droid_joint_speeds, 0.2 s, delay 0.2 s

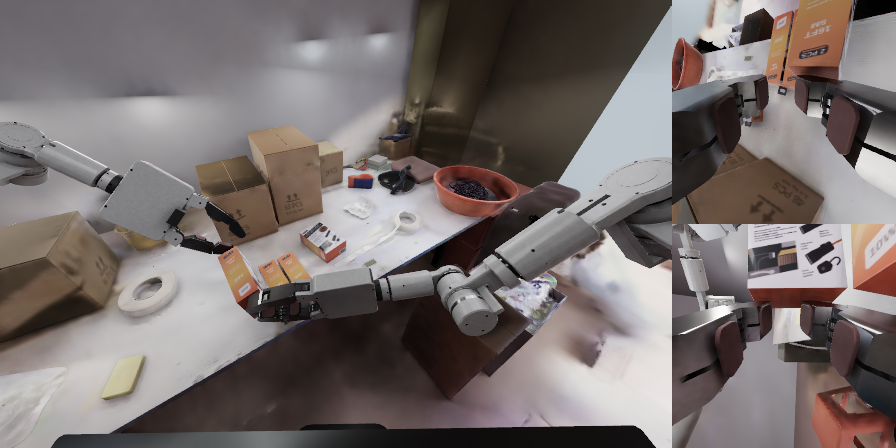R joints -5 75 133 105 84 35 -112, 356 199 153, -3 98 -18, 13 -17 -98, 45. L joints -20 33 17 -67 36 -82 -45, 538 294 200, 7 -72 -70, -55 55 -62, 45. Torso joints 121. Base. Camera 56 2 639, 79 1 -62, -1 -100 -2

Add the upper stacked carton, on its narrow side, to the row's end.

[-0.26, 0.01, -0.03, -0.12, -0.09, 0.17, -0.03, 0.55, 0.09, -0.05, -0.01, -0.08, 0.02, 0.10, 0.06, 0.57, 0.000, 0.000, 0.000, 0.00]
